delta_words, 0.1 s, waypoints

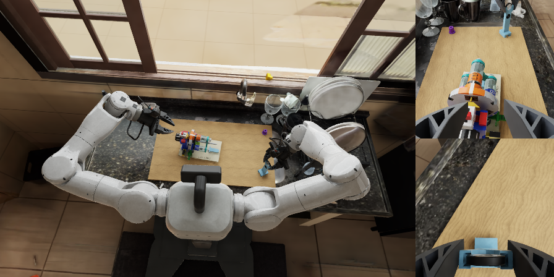R 311 1076 430, -46 86 -21, -40 1 91, 40. L -156 939 554, 79 61 -5, -6 0 -100, 43. Camera 1209, 1 88 47, 100 -1 0

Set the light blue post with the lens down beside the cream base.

R left 6 up 9 away 1 tipaway 0 close 40 L right 0 tipaway 0 open 1
